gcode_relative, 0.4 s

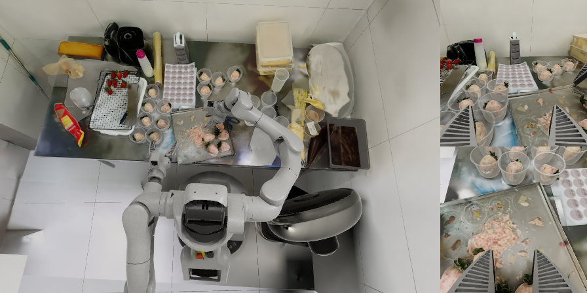R 490 47 121, 1 47 -88, 100 -2 -1, 63. L 340 260 177, 93 1 -37, 0 -100 -2, 119. Camera -40 -36 1334, 30 0 -95, 5 -100 2

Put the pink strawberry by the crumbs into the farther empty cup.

T1 G91 G1 X-39.5 Y0.4 Z2.5 A-6.6 B0.1 C5.3 S63.2
